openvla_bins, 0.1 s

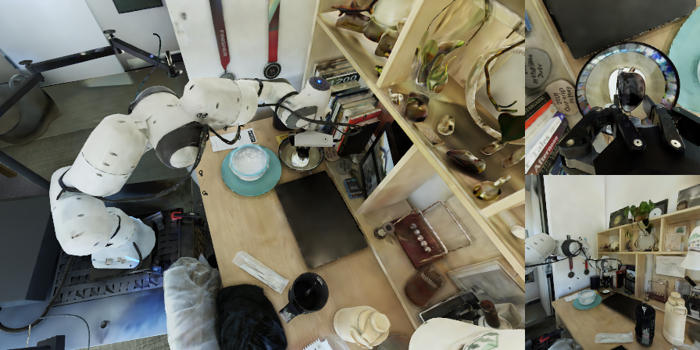R 171 -113 1057, 0 50 87, -100 -2 1, 43. Camera 954, 0 -50 -86

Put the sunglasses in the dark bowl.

128 128 128 128 128 128 8
